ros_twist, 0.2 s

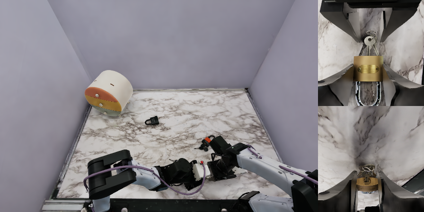R 150 -185 21, 1 4 -100, -98 -19 -1, 37. L 140 -122 25, 20 -86 -47, -98 -21 -4, 48. Camera -106 35 824, 66 3 -75, 1 -100 -3

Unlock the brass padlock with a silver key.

right_twist: {linear: {x: 0.000, y: 0.000, z: 0.000}, angular: {x: 0.00, y: 0.00, z: 0.00}}
right_gripper: {position: 0.036}
left_twist: {linear: {x: 0.003, y: 0.000, z: 0.000}, angular: {x: 0.00, y: 0.00, z: 0.00}}
left_gripper: {position: 0.003}
